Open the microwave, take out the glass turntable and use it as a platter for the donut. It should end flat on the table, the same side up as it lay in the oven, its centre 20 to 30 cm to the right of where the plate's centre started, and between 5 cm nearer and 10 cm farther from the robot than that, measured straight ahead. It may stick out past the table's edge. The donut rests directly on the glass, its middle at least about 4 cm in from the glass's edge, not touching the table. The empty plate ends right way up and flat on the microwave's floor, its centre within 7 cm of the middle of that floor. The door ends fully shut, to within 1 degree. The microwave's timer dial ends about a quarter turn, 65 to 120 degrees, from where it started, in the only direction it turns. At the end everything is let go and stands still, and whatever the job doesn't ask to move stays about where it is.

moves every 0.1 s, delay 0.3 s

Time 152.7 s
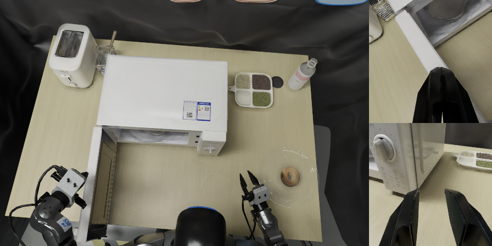C571 R564750288464517592593498537026e585730203 L433711284529568567581519445000e436702215

L506534495502500497500
L520533492500506498500
L538521489501513498500
L548511488503517498500
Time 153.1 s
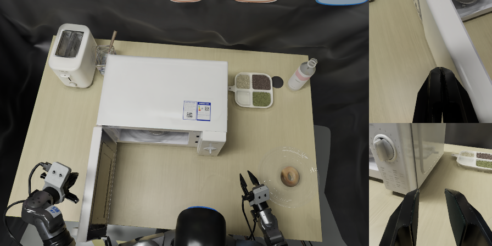C571 R564750288464517592593498537026e585730203 L424720284527574561591502458000e436699219

L560505491503521498500
L561502496505521499500
L558501503506518499500
L557500507506516500500
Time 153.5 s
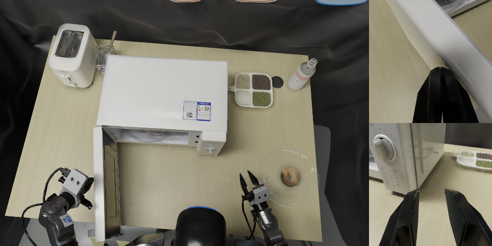C571 R564750288464517592593498537026e585730203 L437727282536572560584504445000e437704212

L554501514506514501500
L551502519507512501500
L546502526508509501500
L542502531508506502500
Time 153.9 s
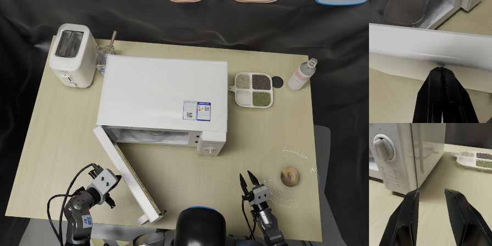C571 R564750288464517592593498537026e585730203 L459726284548567556568511427000e436706214

L535501533508505502500
L528500534509503501500
L517498534508500501500
L513497534508499501500
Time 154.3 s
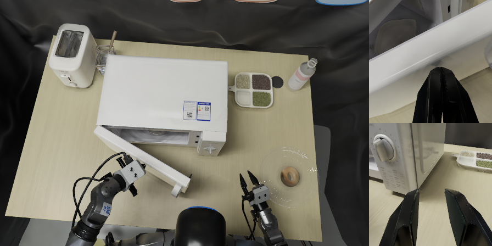C571 R564750288464517592593498537026e585730203 L478727293553565555555523419000e435704226

L507498531507498501500
L505497529507497501500
L501497524506497501500
L499496522506497501500
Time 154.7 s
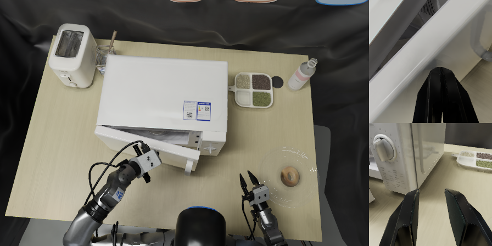C571 R564750288464517592593498537026e585730203 L487728303554562557549532419000e437699237

L497496520505497501500
L497496519504498501500
L495496514503497500500
L493496510503497500500
